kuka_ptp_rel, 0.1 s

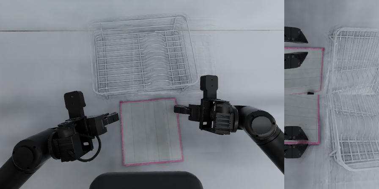R joints 5 -55 12 -128 -117 46 -54, 337 -173 23, 30 35 -89, 7 -94 -34, 9. L joints 6 44 -18 -146 119 33 82, 298 88 83, 35 -30 -89, 7 -94 34, 23. Camera 150 6 854, 29 -4 -96, -2 -100 4

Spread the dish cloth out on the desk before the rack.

R: PTP_REL {A1 -0.04, A2 0.10, A3 0.12, A4 -0.01, A5 0.07, A6 -0.02, A7 -0.02}
R: GRIP(0.0)
L: PTP_REL {A1 -0.15, A2 0.23, A3 -0.53, A4 -0.18, A5 -0.16, A6 -0.41, A7 -0.14}
L: GRIP(21.7)
